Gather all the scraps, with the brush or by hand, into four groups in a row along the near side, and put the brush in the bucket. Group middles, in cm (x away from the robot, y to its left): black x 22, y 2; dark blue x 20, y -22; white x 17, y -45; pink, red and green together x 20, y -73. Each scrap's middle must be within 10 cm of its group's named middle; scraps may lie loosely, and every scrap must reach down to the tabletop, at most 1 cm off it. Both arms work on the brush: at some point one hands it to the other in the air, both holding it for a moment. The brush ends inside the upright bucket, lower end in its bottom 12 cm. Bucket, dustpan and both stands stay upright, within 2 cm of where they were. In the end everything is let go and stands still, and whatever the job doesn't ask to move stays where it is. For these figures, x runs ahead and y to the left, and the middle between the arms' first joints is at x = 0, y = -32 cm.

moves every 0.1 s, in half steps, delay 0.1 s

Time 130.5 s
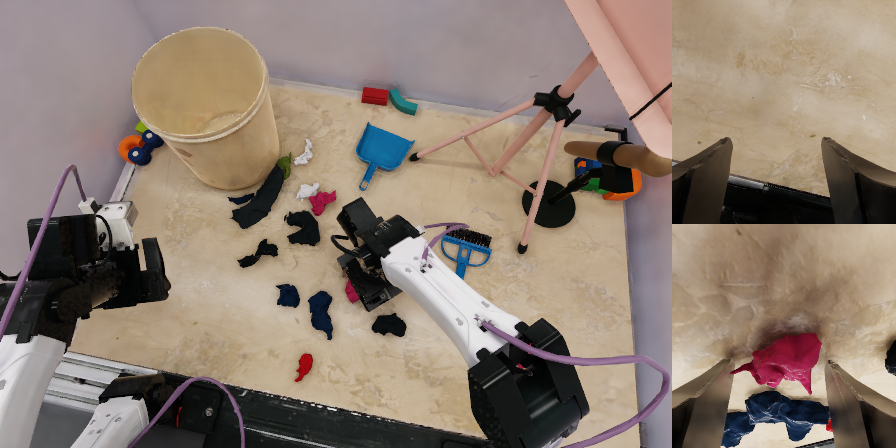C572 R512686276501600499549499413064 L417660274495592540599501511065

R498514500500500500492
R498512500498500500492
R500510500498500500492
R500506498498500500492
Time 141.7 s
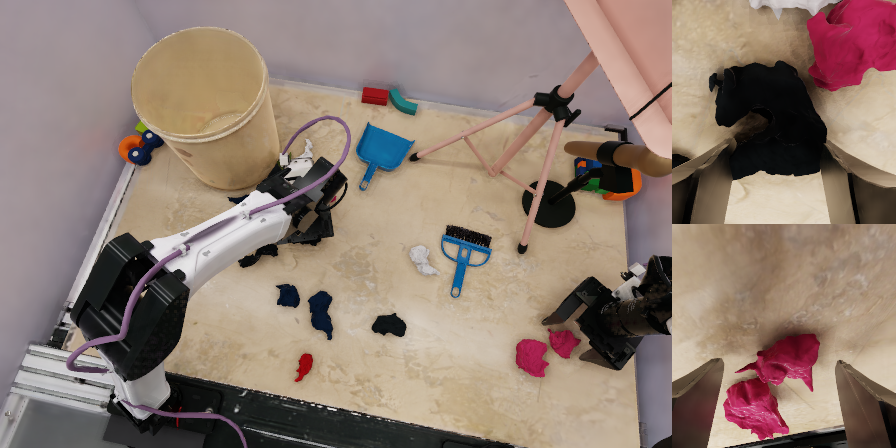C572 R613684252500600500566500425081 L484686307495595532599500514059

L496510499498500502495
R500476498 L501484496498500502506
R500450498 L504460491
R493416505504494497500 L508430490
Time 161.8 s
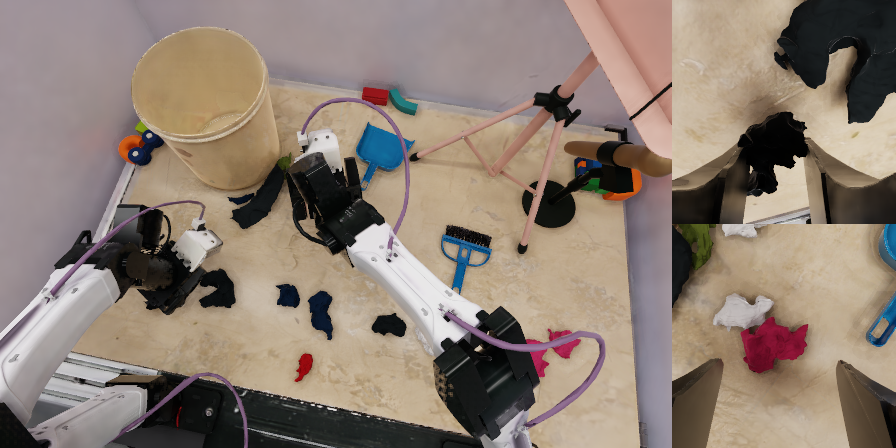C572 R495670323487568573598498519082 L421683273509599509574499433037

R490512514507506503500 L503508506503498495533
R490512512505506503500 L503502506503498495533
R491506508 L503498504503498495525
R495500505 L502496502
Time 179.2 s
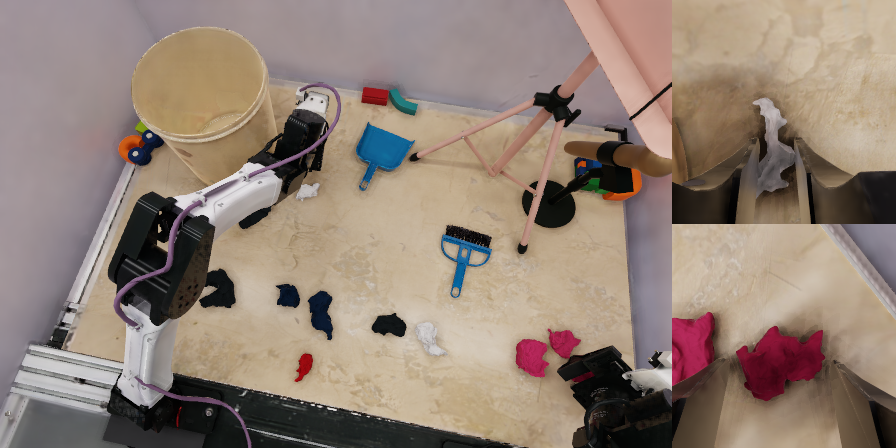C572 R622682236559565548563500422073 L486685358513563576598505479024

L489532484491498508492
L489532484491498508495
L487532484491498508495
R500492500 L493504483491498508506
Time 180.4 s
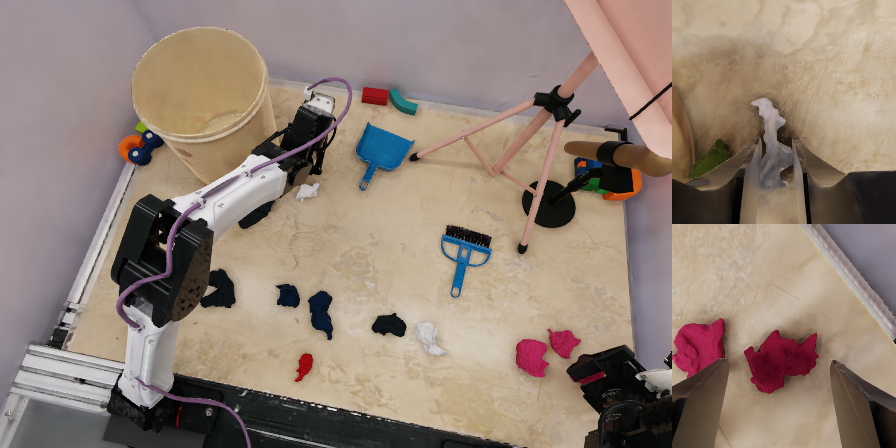C572 R622675236560564549563500422073 L485683353507573568597512477022

R495486497 L542346494520508486500
R495492495 L538356499520508486500
R497482496500502500500 L550342486521512484500
R497488496 L548354497523510483500
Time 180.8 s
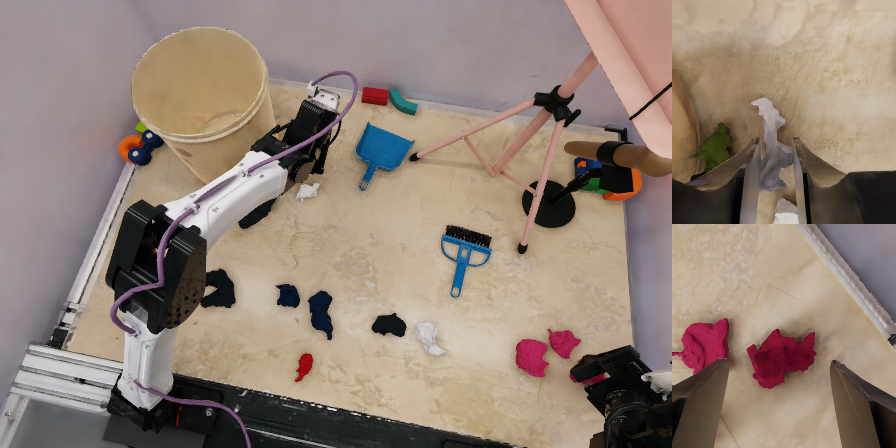C572 R622672236560564549563500422073 L487678350508574566596513475022

R497484494500502500500 L552346486521514482500
R497488496 L544360496521512482500
R499492496 L538372499519510484500
R497484494502504500500 L543376482521514484500
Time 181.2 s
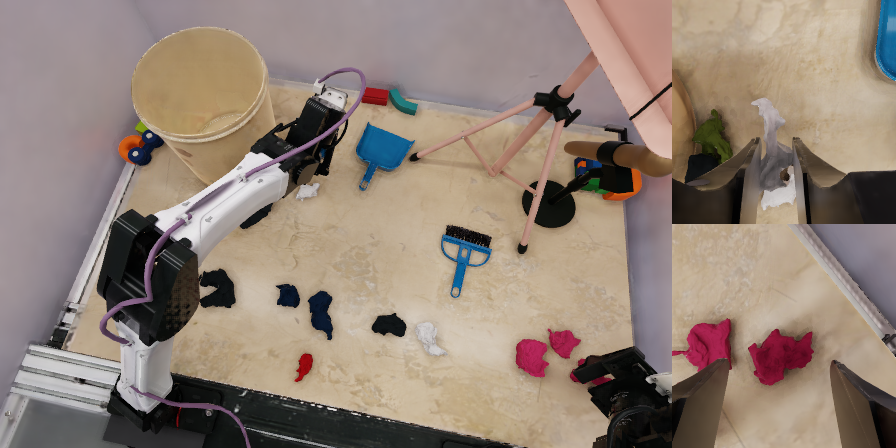C572 R622669236561563549563500422073 L490672346511574566595512472022

R497476493502506498500 L551378458521520484500
R497468493503506495500 L553378449521522484500
R496458491505508495500 L559386436521524482500
R493460487503510495500 L559398436521526482500
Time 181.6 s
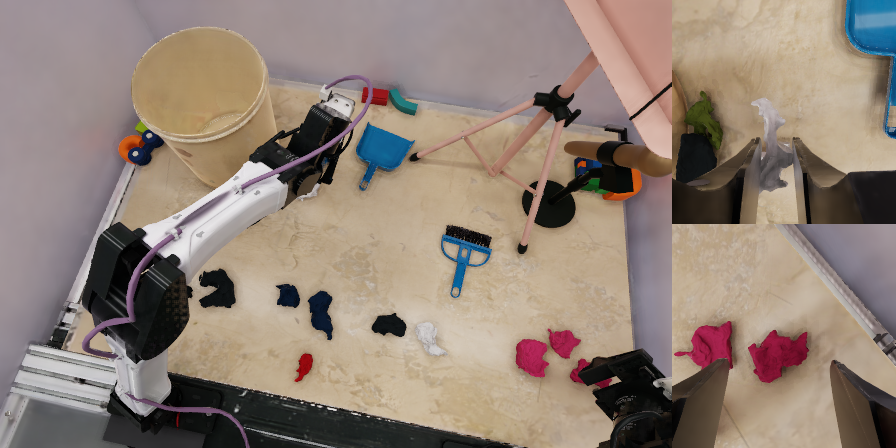C572 R622665235564560549561500421073 L493667339515574566593511466022

R491474487502508500500 L546414455519520482500
R489474486502508500500 L547418450519522482500
R488474482502508500500 L553414449521524480500
R488476482502508500500 L549414450521522480500
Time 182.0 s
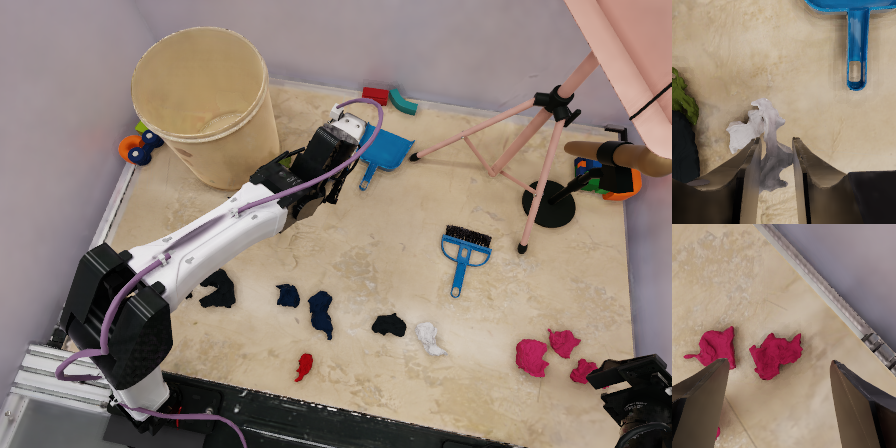C572 R621658234567556548558500419073 L497667328521575563590511457022

R491470483502508498500 L558408442521526480500
R490474481502508498500 L562406441522526477500
R490474481500508498500 L559414434520528478500
R488474480502508498500 L559420426518530478500
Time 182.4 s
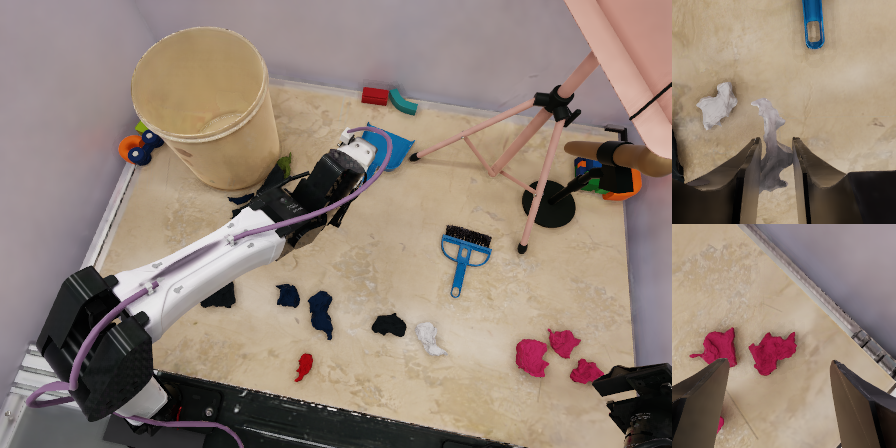C572 R620652231571552548556500417073 L500666316527575560585511448021

R488474480500506500500 L561422427518530478500
R488472480502506500500 L563424427518530476500
R491482483 L555424449518524476500
R491482483500506500500 L555428447516524477500
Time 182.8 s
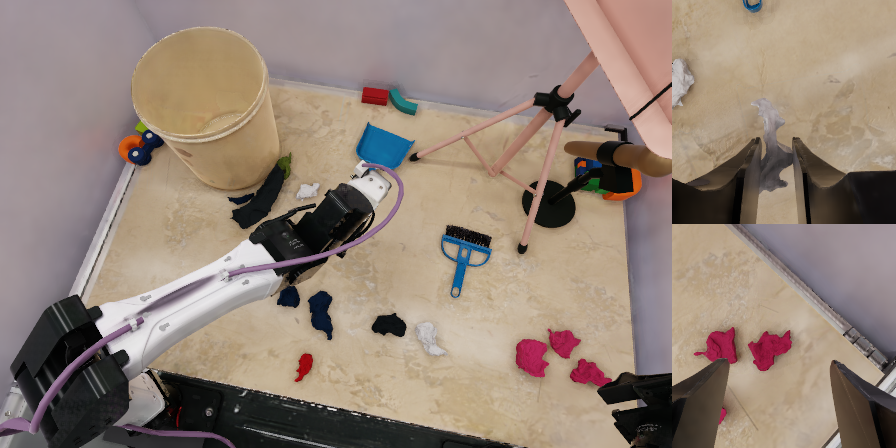C572 R618646229573549547554500416073 L505666303535575556577511438021

R490482481500506500500 L556430442516524477500
R490474480500508500500 L559436428516528477500
R493478483502506500500 L554434441514524477500
R494478481500506500500 L556434442514524475500
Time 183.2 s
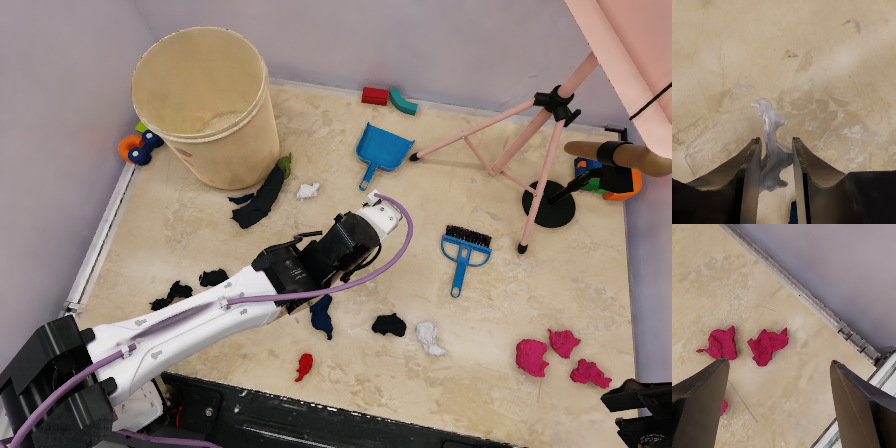C572 R616642227575547547553500415073 L508667292541575552570511429021

R492480479500506502500 L557434444513524473500
R490474480500504500500 L559440428514528475500
R491476485 L555438439512524475500
R490478488 L558436440511522473500
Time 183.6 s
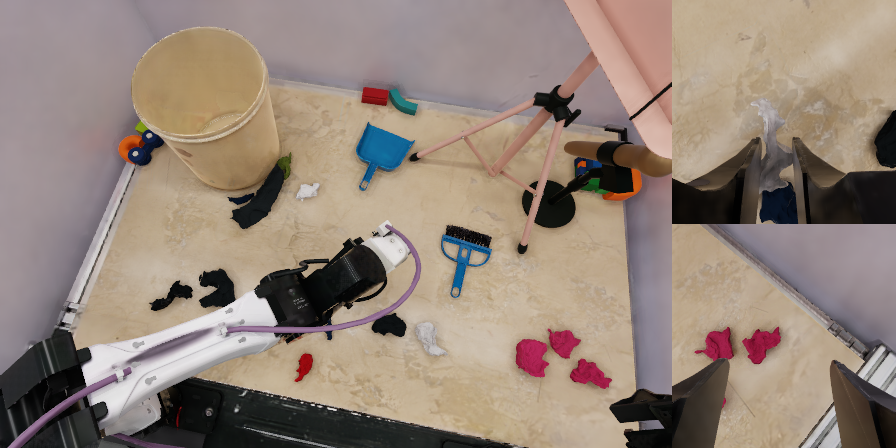C572 R616637223578545544549500413073 L512668281547575547562510422021

R488480490 L557436438511522473500
R488476488498496502500 L559440426509524474500
R489480494 L555438439509520474500
R489484494 L556440440509518474500
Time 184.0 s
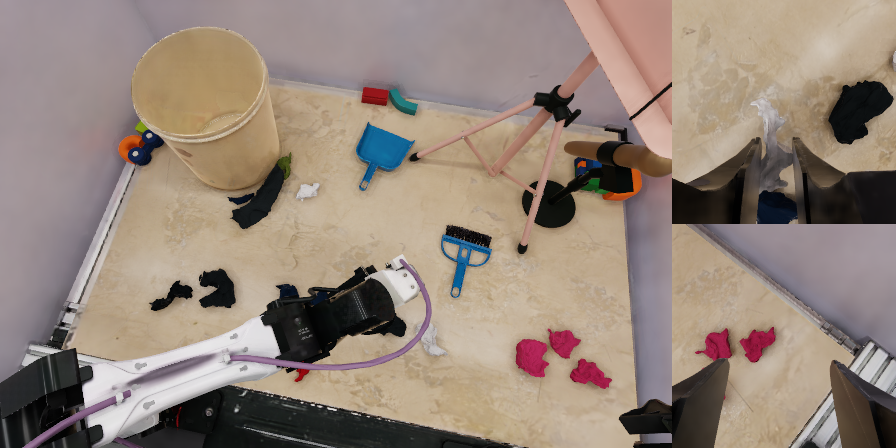C572 R615632221579544542547500412073 L516670270552575541553510416021

R487484496498494502500 L555442439509518474500
R487478494498494502500 L559444424507520474500
R491484498498494502500 L552440441507516472500
R494496501496494503500 L552448443505514473500
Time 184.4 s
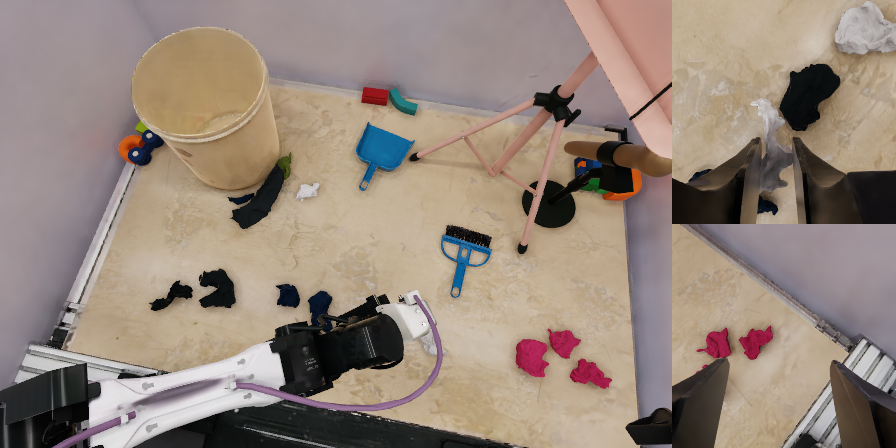C572 R613627218580543541546500411073 L520671257557575535541510410021

R497508507497492505500 L551458446505512473500
R498512509497492505500 L557468428503516473500
R500508508497494505500 L554466441503512473500
R502508508499494504500 L551484456501510475500
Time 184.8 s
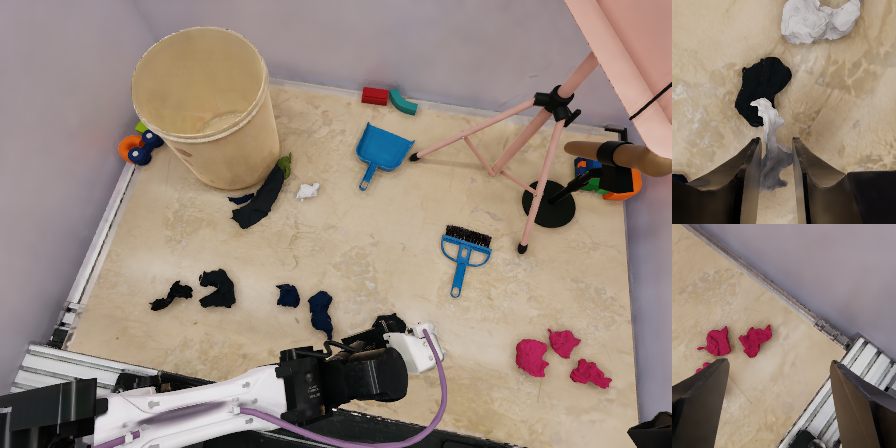C572 R612627218580544542546500411073 L522673249561573531535511407021

R502506508499494504500 L546498473502506477500
R503506506 L543506478500504478500
R501504504 L539504482500504478500
L543492490501502475500
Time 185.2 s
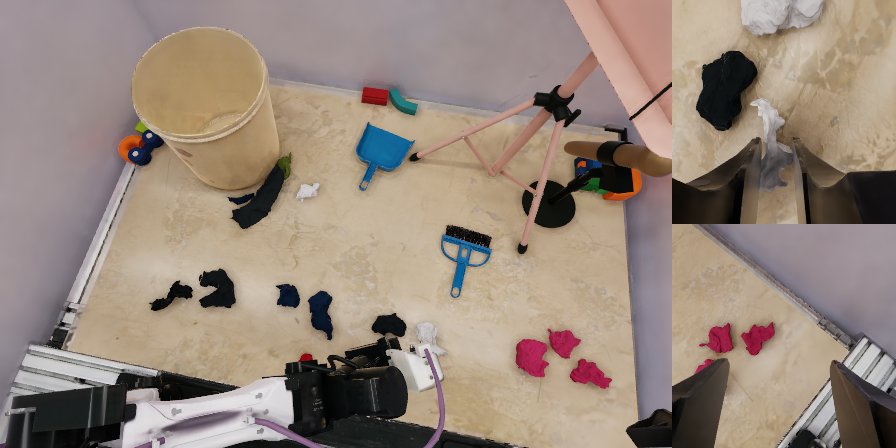C572 R613628219578545543549500413073 L523680244561574528531511405021

L546482495501500473500
L546478495501500475500
L544472494499500476500
L542470494500500478500
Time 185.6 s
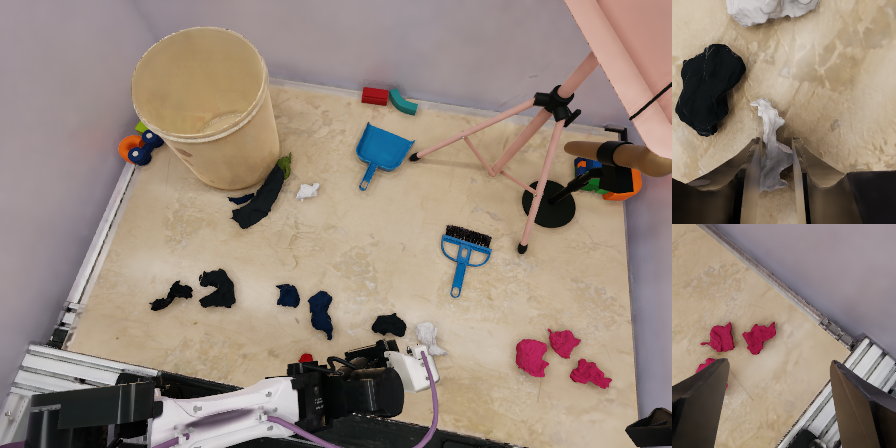C572 R612628219577546544549500413073 L524684244562573528531510405021

L538474495500500478500
L535480493500500480500
L531484494501502482500
L527484493499502484500
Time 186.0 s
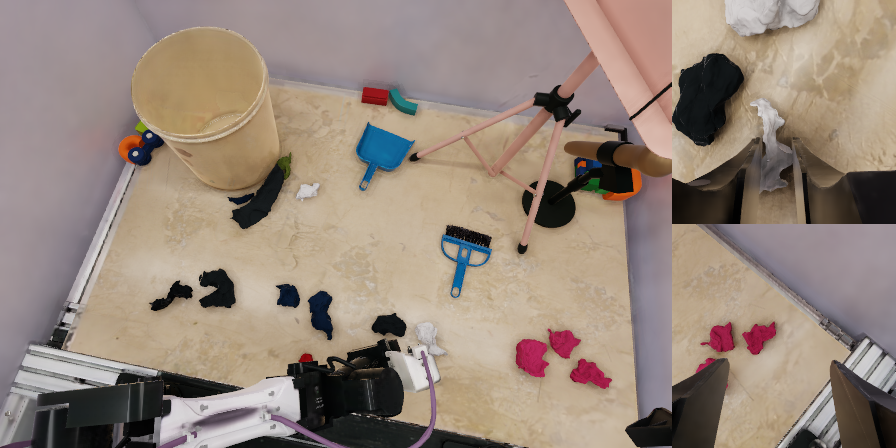C572 R612628219577546544549500413073 L526685244565570529531510405021

L523484494500502488522
L519484492498502490522
L519486490498502490518
L516488489497502493500
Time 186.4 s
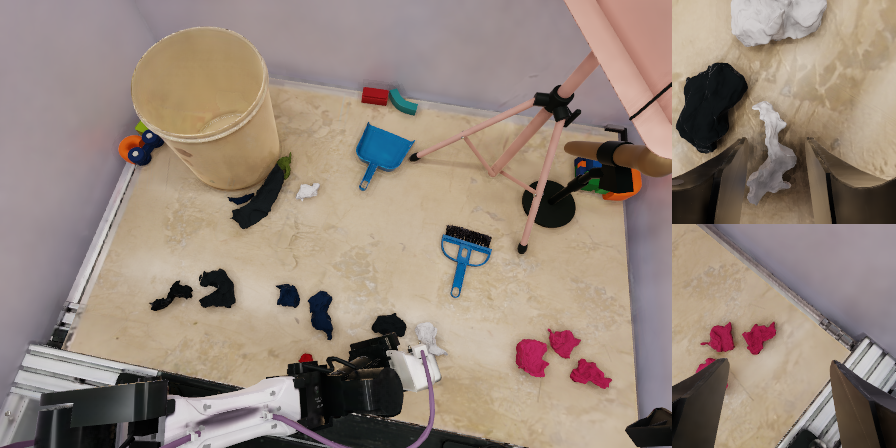C572 R612628219577546544549500413073 L527684245567568530533510406041

L516488489497504493500
L516488489497502493500
L514488489497502493500
L515488491499502494500
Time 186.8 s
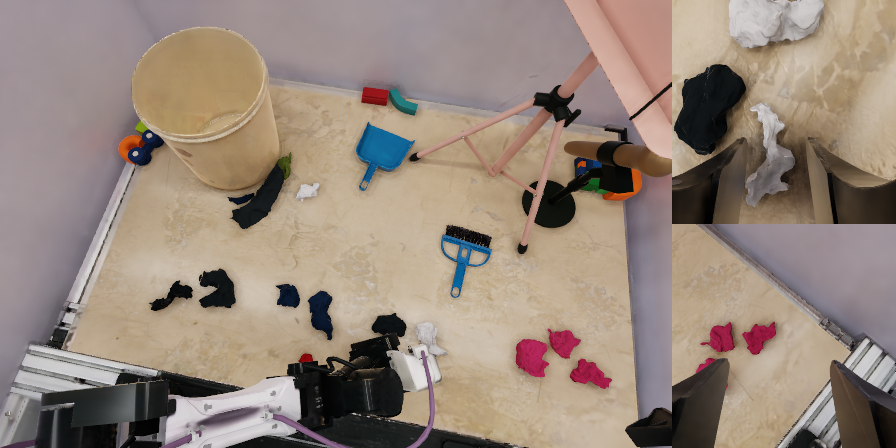C572 R612628219577546544549500413073 L527684244567568530532510406042

L511488494
L510488500
L509488502
L507488505
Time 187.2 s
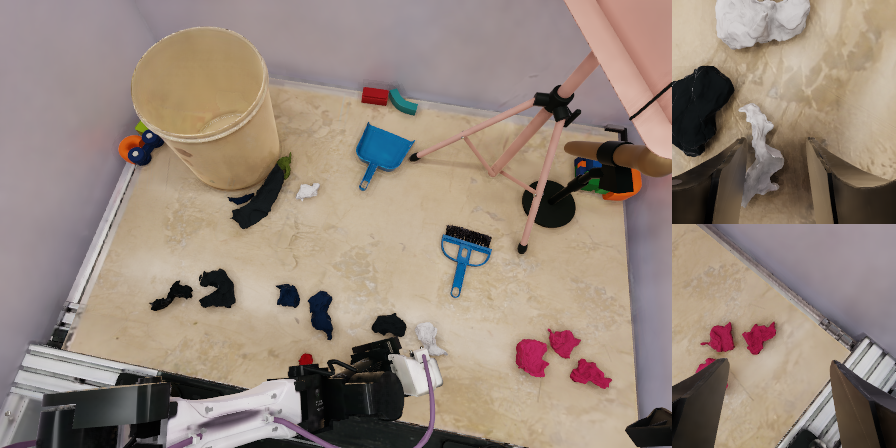C572 R612628219577545544549500413073 L528684243568568528531508405042

L507488505
L507488505
L507488505
L509488502
L509488502
L509490502
L507490503
L505492503
L502494502
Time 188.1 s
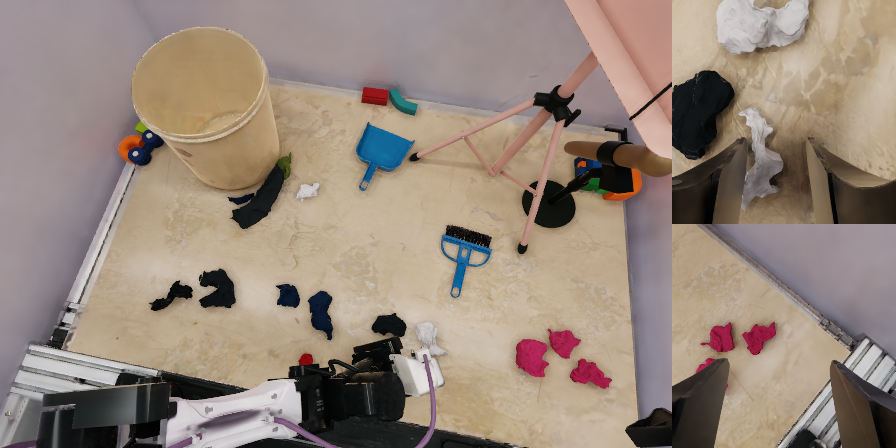C572 R612628219577545544549500413073 L528684243569567528531508405042

L500496502
L500496502
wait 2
L500474502
L500452502
L497430505
L489420508498498502500
L476430523498494509508
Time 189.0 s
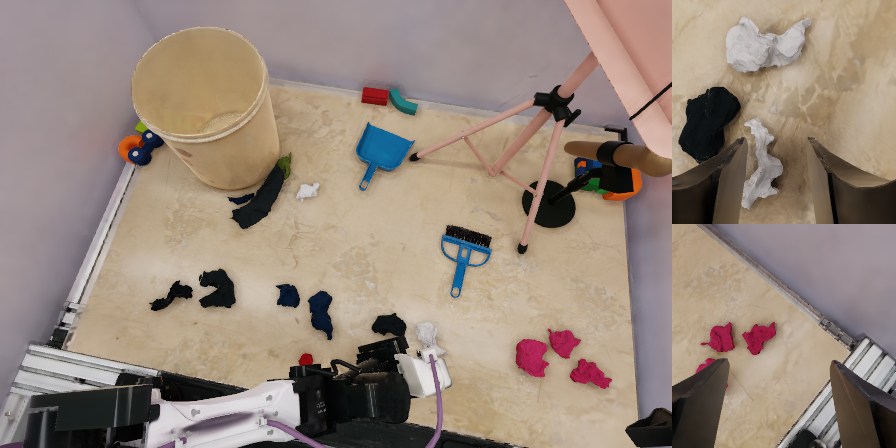C572 R612628219577545544549500413073 L531676243571564528531507405042

L464448537497492515508
L448478559496488521513
L439496575494488523508
L440508570496490523506
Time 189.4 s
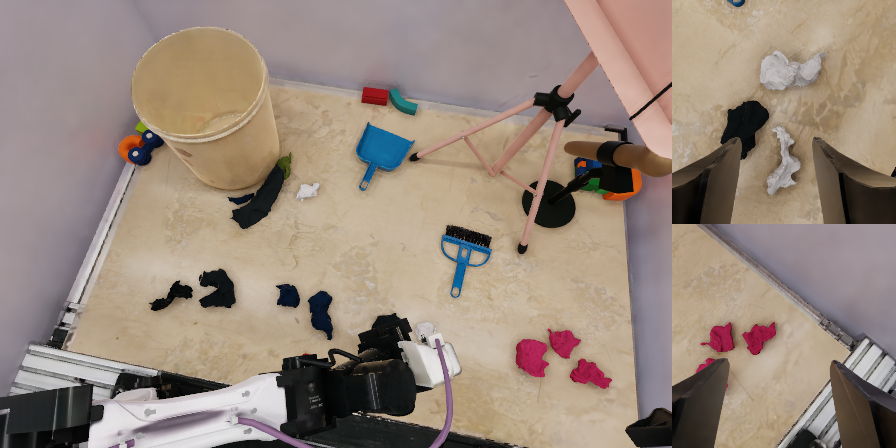C572 R612628219577545544549500413073 L530665249570564532536507407054

L442516570494492523509
L446518567496494521508
L451518564496494519506
L450518569496492519500
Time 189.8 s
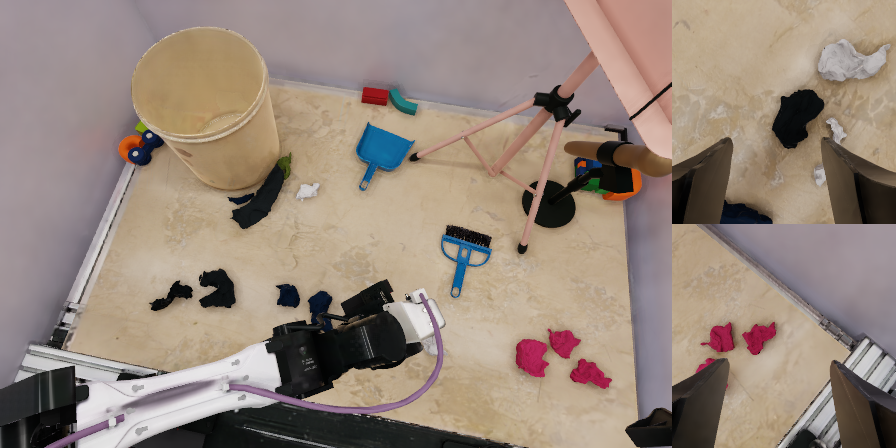C572 R612628219577545544549500413073 L523666262562569536544507410064

L450520571494492520500
L453522564494494520500
L452530566490494520500
L448538567488494523500
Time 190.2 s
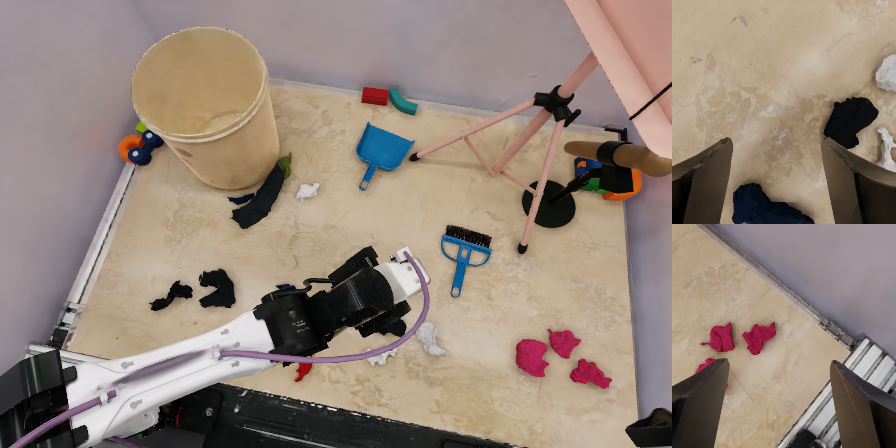C572 R612628219577545544549500413073 L518664275558571541551507414064

L451542562486494523500
L447540565486492523500
L449538563486494521500
L450538560484494521500
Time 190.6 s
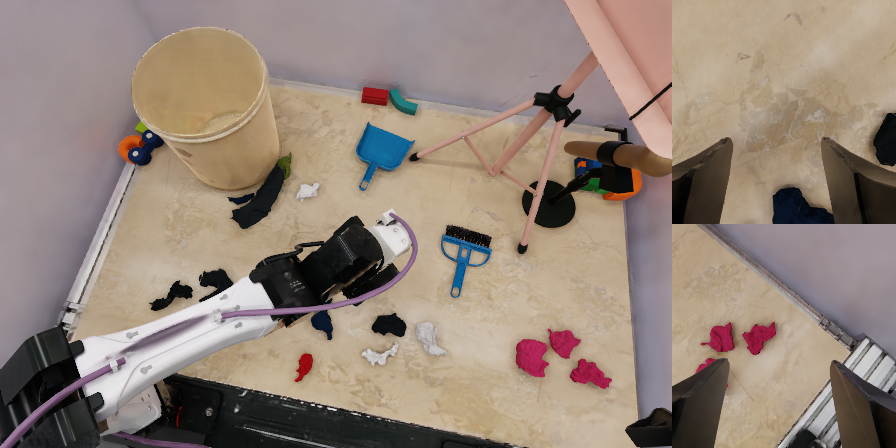C572 R612628219577545544549500413073 L512665287551575543558507419064

L447540565483492519500
L447542565481492520500
L448542561481494518500
L447542561481494518500
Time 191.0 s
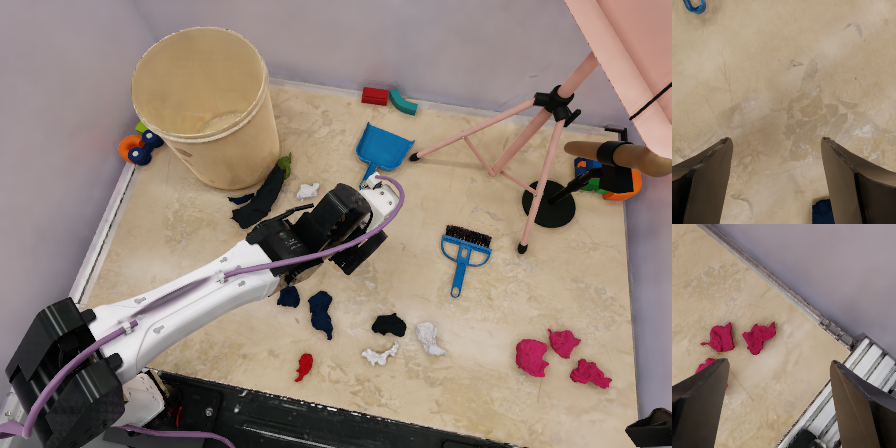C572 R612628219577545544549500413073 L507666300545578544564506424064

L447542561479494516500
L454540547480496514500
L452542548478494514500
L450544546478494514500
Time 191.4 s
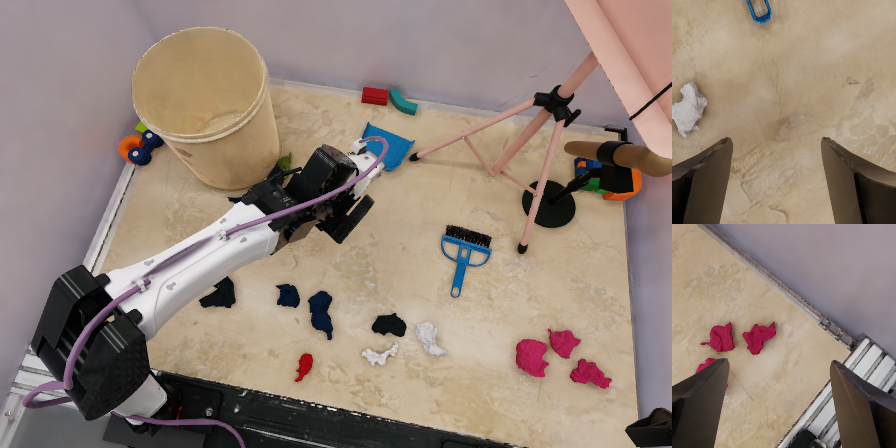C572 R612628219577545544549500413073 L501668313539581544570504429064

L458540535480498512500
L452542536480498512500
L452540527480498512500
L458538526481500510500
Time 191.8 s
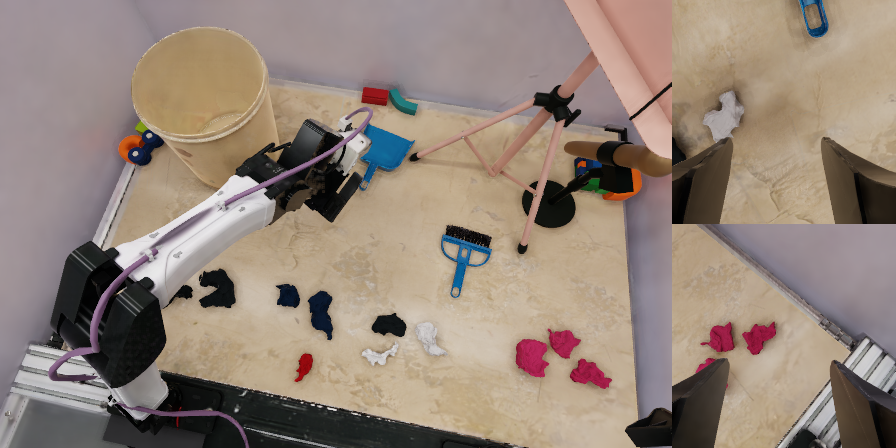C572 R612628219577545544549500413073 L496669323536583543574503433064

L466536513481502510500
L466536502483502509500
L469536498483504509500
L467534498483504507500
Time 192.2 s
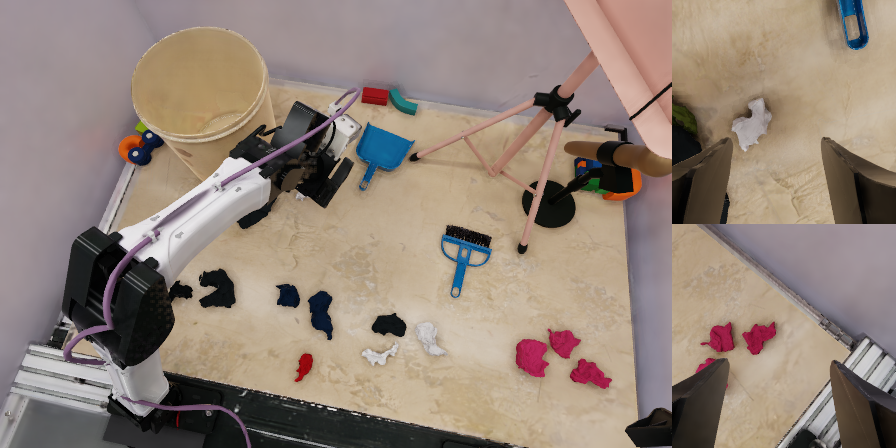C572 R612628219577545544549500413073 L492670329534584542576502435064

L469534500485504507500
L471534495485504507500
L474534491485506507500
L478532490485506507500
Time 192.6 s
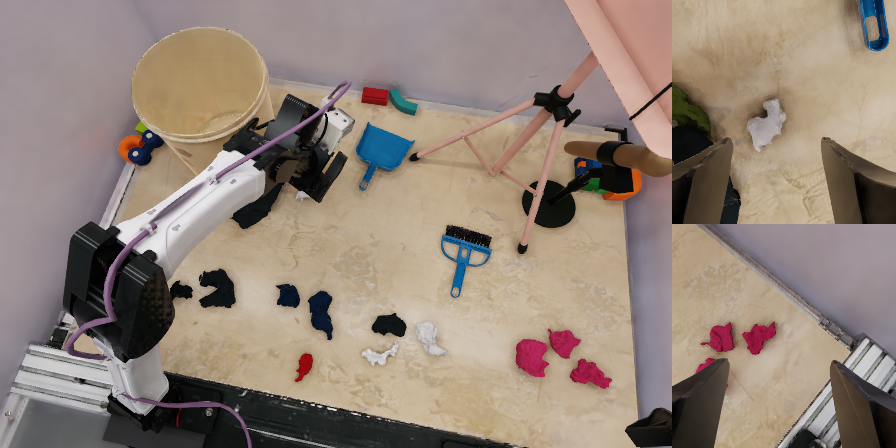C572 R612628219577545544549500413073 L489670332533585541577501436064

L476532492487506507500
L474532493487506507500
L477534488487506507500
L481534485487506507500
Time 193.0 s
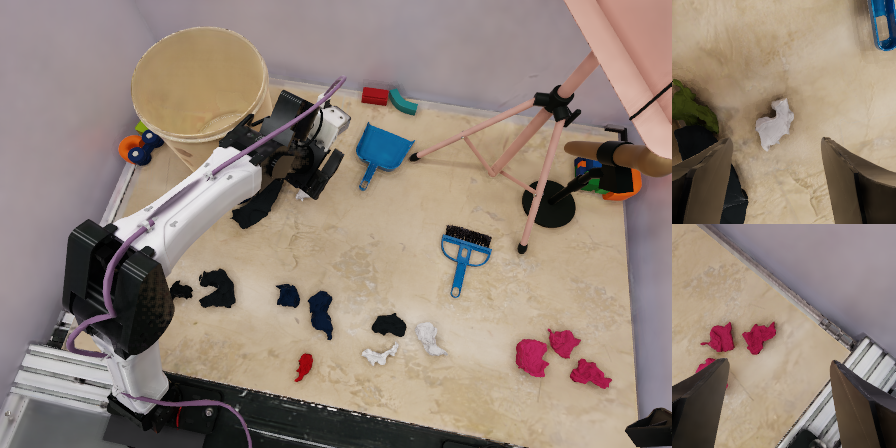C572 R612628219577545544549500413073 L488670333533585541577501436064

L486534482487506507500
L488534480487506507500
L488534480487506507500
L488534480487506507500
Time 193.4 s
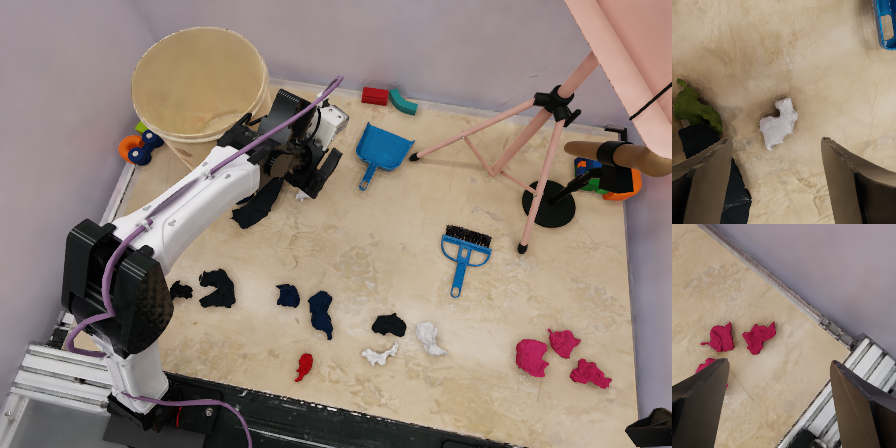C572 R612628219577545544549500413073 L487670333533585541576501436064

L488532482487506507500
L489526486489504506500
L492514489493502503500
L497502496
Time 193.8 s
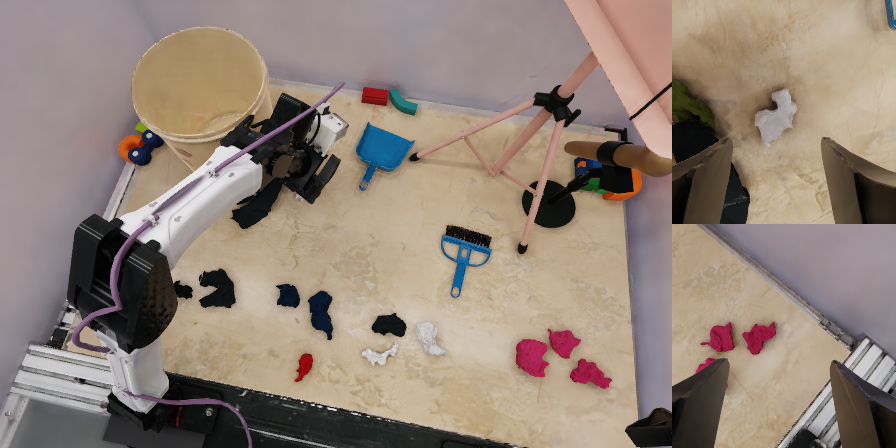C572 R612628219577545544549500413073 L486674331532588535575500434064

L502492502
L503492504
L503492504
L503492506
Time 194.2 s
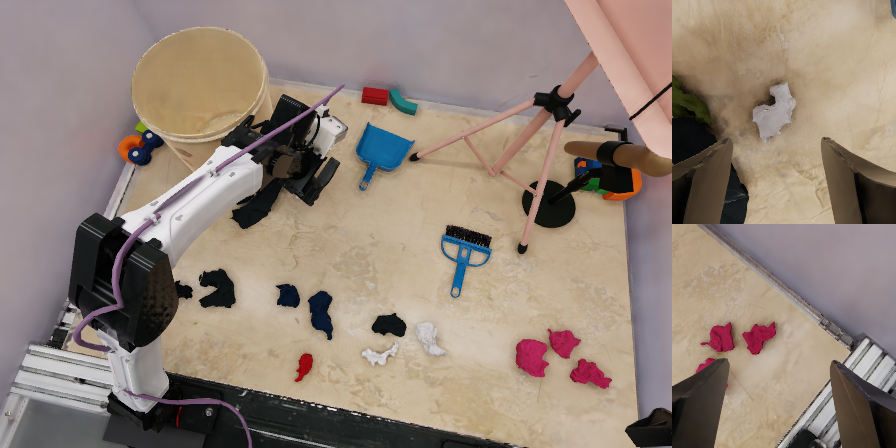C572 R612628219577545544549500413073 L485675330531589534575499433064

L503492506
L503492504
L502494502
hold
hold
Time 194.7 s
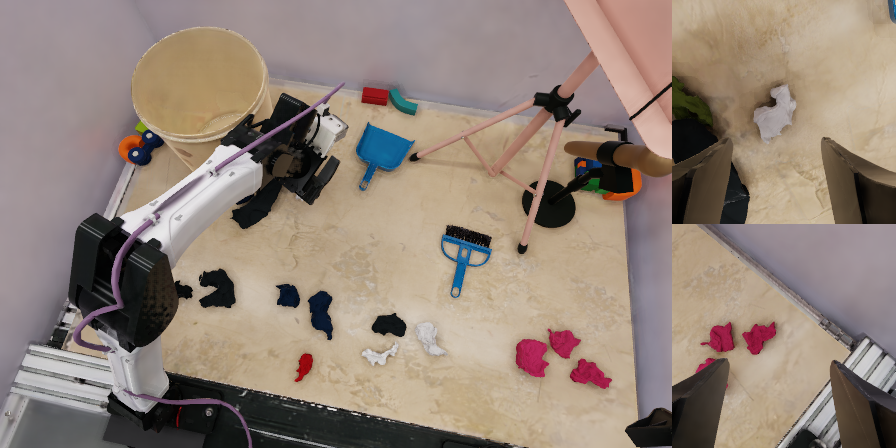C572 R612628219577545544549500413073 L486674331532588534575499433064

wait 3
L496514501
L490528500
L490544500
L487560496
L492560500
L496558501
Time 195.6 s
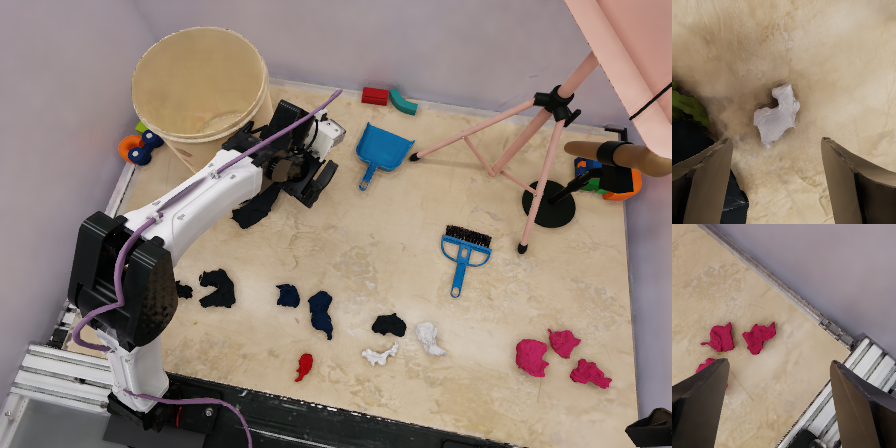C572 R612628219577545544549500413073 L484678330531588535575499434064

L498554502502500500495
L498556500500502500495
L493558495498502502495
L492556491496502503492
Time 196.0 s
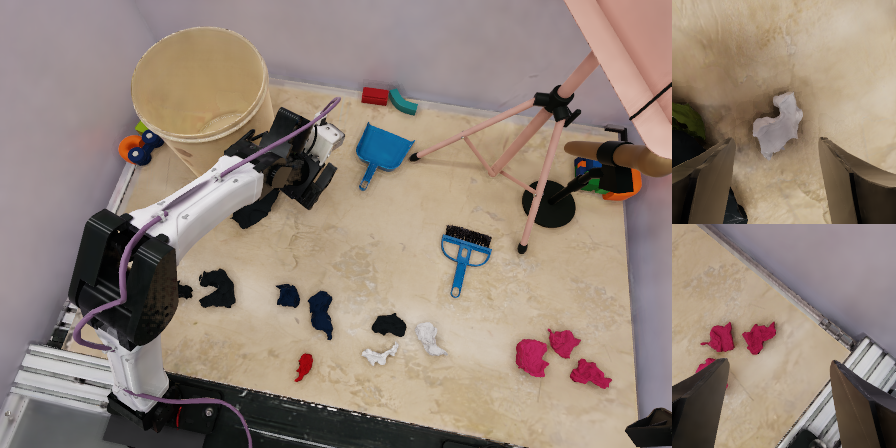C572 R612628219577545544549500413073 L485682331532587537575500434060

L492548489496502503495
L492540491496502503492
L493534493496502503492
L492534491496502503495
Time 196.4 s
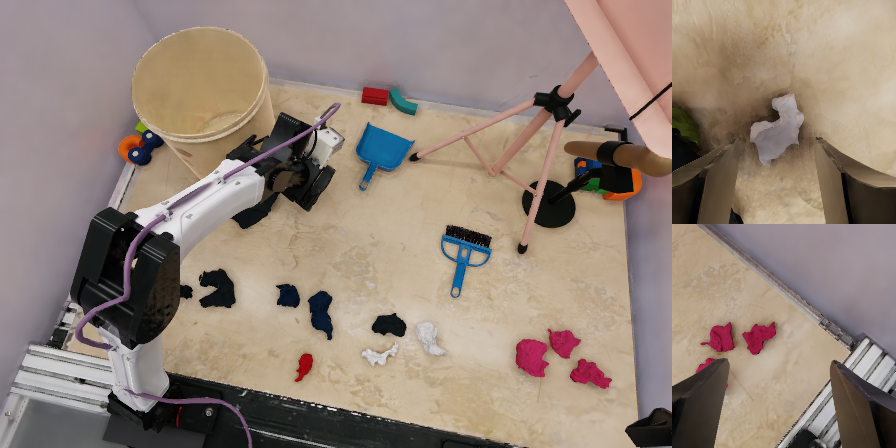C572 R612628219577545544549500413073 L485684331533587537575500434052

L492534491496502503492
L492534491496502503492
L492530491494500503495
L495520495496500503492
